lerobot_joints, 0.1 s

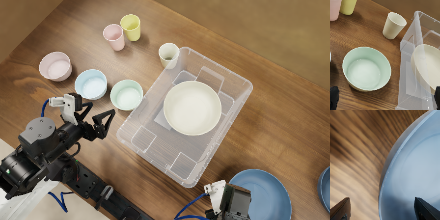R joints 17 62 28 -46 13 -36, 174 -235 57, 22 -17 -96, 75 -61 28, 63. L joints -1 2 13 -34 0 -25, 209 241 168, 92 -2 -40, 15 -91 39, 95. Camera 155 -39 755, 25 19 -95, 55 -83 -2
{"right_j1.pos": 17.2, "right_j2.pos": 62.0, "right_j3.pos": 27.7, "right_j4.pos": -46.1, "right_j5.pos": 13.1, "right_j6.pos": -35.6, "right_grip.pos": 67, "left_j1.pos": -0.8, "left_j2.pos": 2.5, "left_j3.pos": 12.9, "left_j4.pos": -33.7, "left_j5.pos": 0.0, "left_j6.pos": -25.4, "left_grip.pos": 100}

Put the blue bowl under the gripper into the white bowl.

{"right_j1.pos": 16.1, "right_j2.pos": 62.9, "right_j3.pos": 26.2, "right_j4.pos": -44.1, "right_j5.pos": 12.0, "right_j6.pos": -37.2, "right_grip.pos": 67, "left_j1.pos": -0.8, "left_j2.pos": 2.5, "left_j3.pos": 12.9, "left_j4.pos": -33.7, "left_j5.pos": 0.0, "left_j6.pos": -25.4, "left_grip.pos": 100}
